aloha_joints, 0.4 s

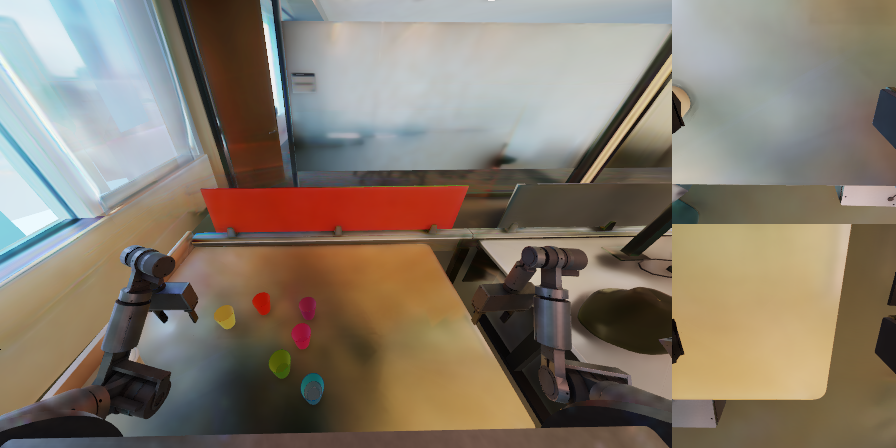R joints 120 -59 -71 -103 11 140 -9, 467 -539 229, 0 -2 -100, 4 -100 2, 96. L joints 56 73 -85 -104 -13 139 -21, 485 533 230, 0 2 -100, 0 -100 -2, 96. Torso joints 137. Base. Camera 55 0 933, 82 -1 -58, -2 -100 0
[0.983, 1.269, -1.490, -1.817, -0.232, 2.420, -0.372, 1.00, 2.089, -1.029, -1.237, -1.804, 0.194, 2.449, -0.155, 1.00, 0.137, 0.000, 0.000, 0.000]

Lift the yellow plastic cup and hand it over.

[0.915, 1.297, -1.426, -1.536, -0.212, 2.195, -0.374, 1.00, 2.089, -1.029, -1.237, -1.804, 0.194, 2.449, -0.155, 1.00, 0.138, 0.000, 0.000, 0.000]
